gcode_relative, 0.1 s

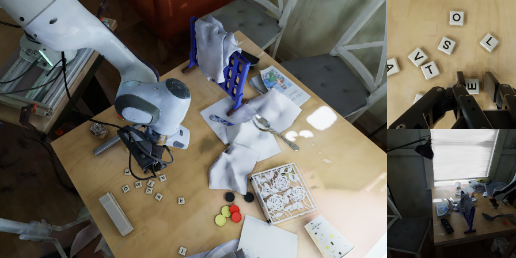R 501 -330 14, -27 -38 -89, -83 56 1, 33. Camera 738 -534 820, -14 43 -89, 95 30 0

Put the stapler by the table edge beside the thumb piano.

G91 G1 X-0.2 Y-0.1 Z9.8 A0.0 B0.2 C-0.2 S33.9
